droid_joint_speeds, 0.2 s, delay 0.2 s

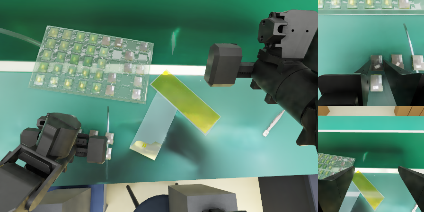R joints 2 70 74 -45 0 1, 350 -219 273, 76 2 -65, 2 -100 -1, 85. L joints -28 68 27 -22 -10 -18, 237 136 19, 47 -6 -88, -14 -99 -1, 21. Camera 156 -14 590, 27 -13 -95, -3 -99 12

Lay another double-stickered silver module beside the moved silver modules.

[0.00, 0.00, 0.00, 0.00, 0.00, 0.00, 0.01, 0.00, -0.04, 0.05, -0.09, 0.00, 0.00, 0.61]
